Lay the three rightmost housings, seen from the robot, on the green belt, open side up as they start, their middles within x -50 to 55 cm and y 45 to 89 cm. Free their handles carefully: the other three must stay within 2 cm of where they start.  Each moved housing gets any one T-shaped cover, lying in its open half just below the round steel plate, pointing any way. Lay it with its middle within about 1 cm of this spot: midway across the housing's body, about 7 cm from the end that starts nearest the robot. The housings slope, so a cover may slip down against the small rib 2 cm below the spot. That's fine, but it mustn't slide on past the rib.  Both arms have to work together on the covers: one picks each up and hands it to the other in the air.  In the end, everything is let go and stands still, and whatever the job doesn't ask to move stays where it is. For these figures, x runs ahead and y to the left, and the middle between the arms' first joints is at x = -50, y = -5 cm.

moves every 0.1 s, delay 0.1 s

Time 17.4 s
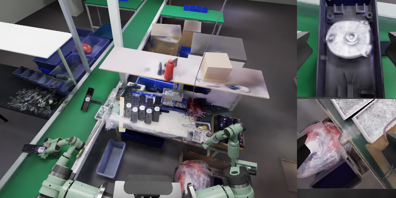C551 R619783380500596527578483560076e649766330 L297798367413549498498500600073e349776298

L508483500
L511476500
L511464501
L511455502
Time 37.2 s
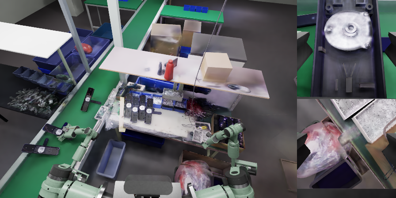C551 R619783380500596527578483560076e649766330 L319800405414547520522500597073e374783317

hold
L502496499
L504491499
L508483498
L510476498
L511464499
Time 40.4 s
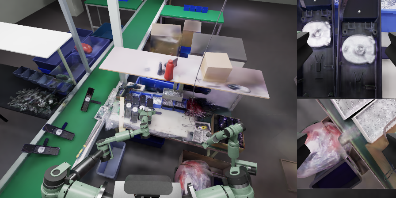C551 R619783380500596527578483560076e649766330 L505787458509557581599500489074e426752359

L502499500
hold
hold
hold
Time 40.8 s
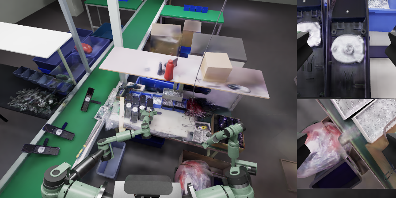C551 R619783380500596527578483560076e649766330 L507787458510557581599500488074e428751359

hold
L501504501
L502508502
L501508502
L501505501e496494505
L501505502e496492507
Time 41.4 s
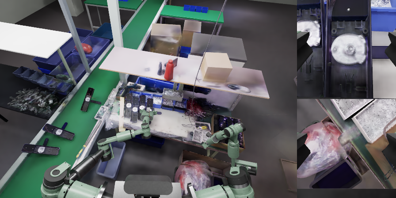C551 R619783380500596527578483560076e649766330 L507790459510558581599500488074e428750359

L500505504
L500505503
L500504502
L501504501
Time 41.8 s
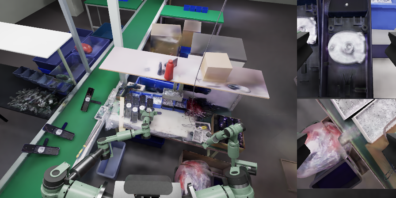C551 R619783380500596527578483560076e649766330 L507791460510557581599500488074e428749361

L501504502e497494506
L500503502e496492507
L499502502
L500502502
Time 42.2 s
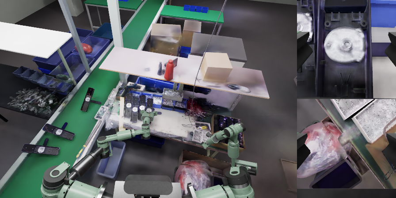C551 R619783380500596527578483560076e649766330 L508793460510558581599500488074e427747362

L500503501
L500503501
L501502501e497494505
L501502501e497493506
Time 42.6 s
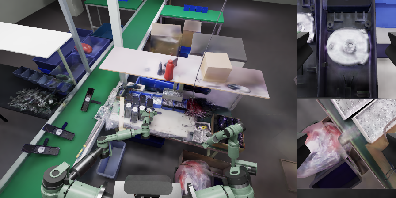C551 R619783380500596527578483560076e649766330 L507795461510558581599500488074e427747362

L500501502
L499501501
L500502501
L501502501
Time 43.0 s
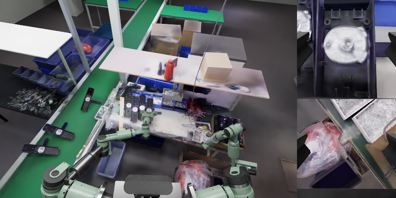C551 R619783380500596527578483560076e649766330 L508795461510558581599500488074e427745363

L500502501
L500502501e497494504
L500502501e497493505
hold
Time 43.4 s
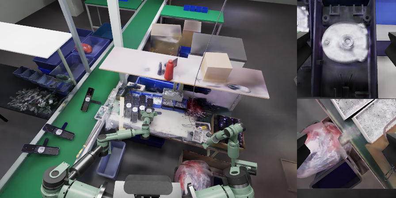C551 R619783380500596527578483560076e649766330 L508796462510558581599500488074e427744364

hold
hold
hold
L500500500500501500474
L500500500500501500474
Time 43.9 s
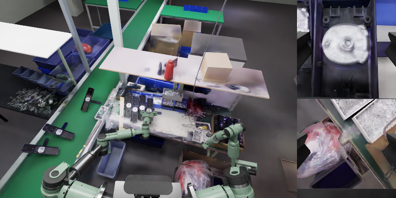C551 R619783380500596527578483560076e649766330 L508796462510558581599500488071e427744364

L499500500500500500480
L500501500500500500488
L501500500500500500488
L500500500500500500488
L500495500
L500490500
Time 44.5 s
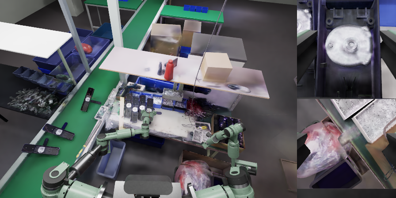C551 R619783380500596527578483560076e649766330 L507796462510558581599500488061e427743365

L500482500
L500473501
L500464499
L499458498
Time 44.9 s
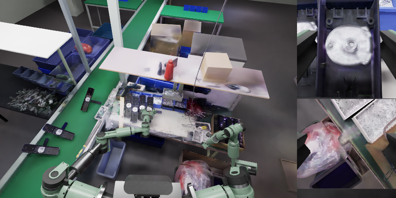C551 R619783380500596527578483560076e649766330 L507788461510558581599500488061e426740367

L496454488e490479514
L493452478e486481513
L490453471
L488455468
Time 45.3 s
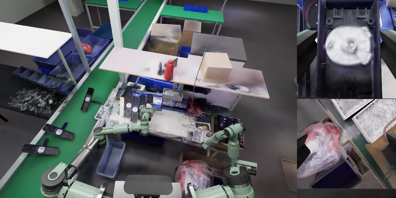C551 R619783380500596527578483560076e649766330 L505769454510558581599500487061e422733372

L488459467
L489460468
L492467474
L494473480
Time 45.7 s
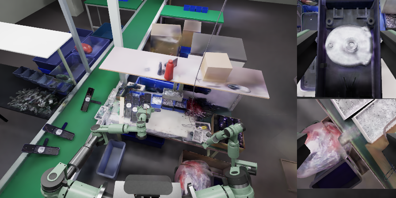C551 R619783380500596527578483560076e649766330 L500753440510558581599500488061e419729374

L497485490
L499494498
hold
hold
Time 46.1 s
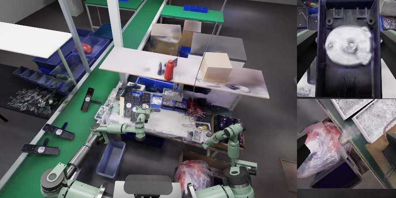C551 R619783380500596527578483560076e649766330 L499748437510558581599500488061e419727375

hold
L499497504501499499490e499501500
L492492513501497497490e497503499
L482485525502493494490e493507499
L469479537503489490490e490510498
L454477547504486489490e487513497
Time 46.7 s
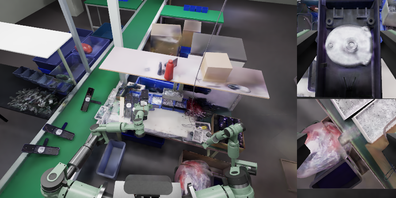C551 R619783380500596527578483560076e649766330 L494743444508556583600494494061e418729374

L437478554505482488490e485516496
L420482556505479488490e484518495
L401491555504476490490e483520493
L384502550503474492490e482521492
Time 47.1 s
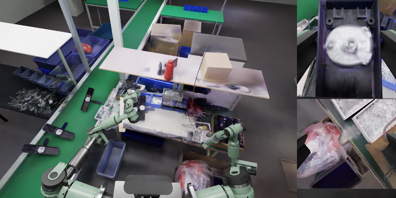C551 R619783380500596527578483560076e649766330 L465735468493550586595477521061e411736373

L370514541502472494490e480523490
L360527528500471496490e480524489
L357540512497472498490e480524487
L358550496495473500490e481525485
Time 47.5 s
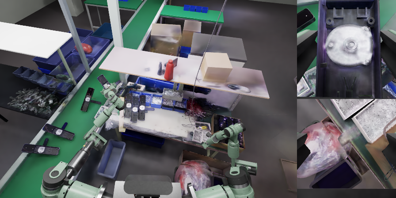C551 R619783380500596527578483560076e649766330 L409743484462551578577470557061e403746369

L364557481493475503490e482524484
L375562469491477504490e483523484
L388563459490479504490e485521484
L403560454489482504490e487519484
